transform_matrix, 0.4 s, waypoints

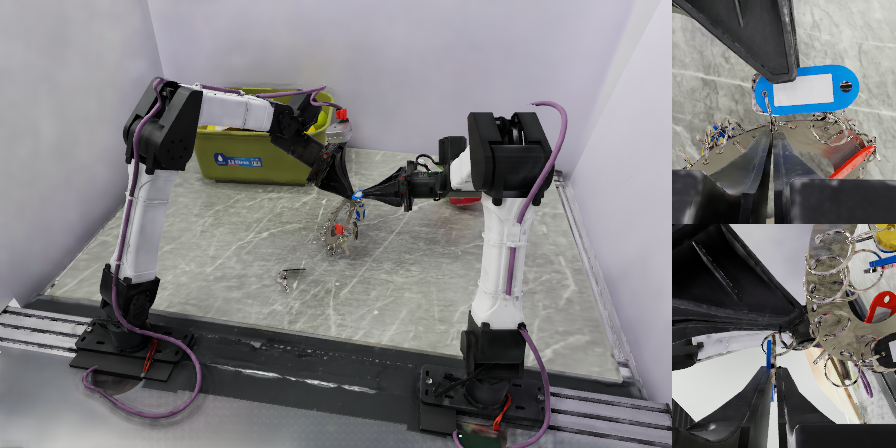R 352 -71 148, 6 98 -18, -23 -16 -96, 4. L 356 -29 141, -18 -89 -41, -98 20 0, 2. Camera -452 -143 705, 77 14 -62, 17 -98 0
right matrix: 0.971 -0.231 0.057 0.352 -0.096 -0.163 0.982 -0.071 -0.218 -0.959 -0.180 0.148; gripper: 0.004
left matrix: -0.083 -0.980 -0.182 0.356 -0.404 0.201 -0.893 -0.029 0.911 -0.001 -0.412 0.141; gripper: 0.002

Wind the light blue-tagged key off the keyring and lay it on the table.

right matrix: 0.967 -0.243 0.080 0.361 -0.125 -0.174 0.977 -0.068 -0.224 -0.954 -0.199 0.143; gripper: 0.000
left matrix: -0.072 -0.978 -0.197 0.354 -0.409 0.209 -0.888 -0.028 0.910 0.017 -0.415 0.139; gripper: 0.000
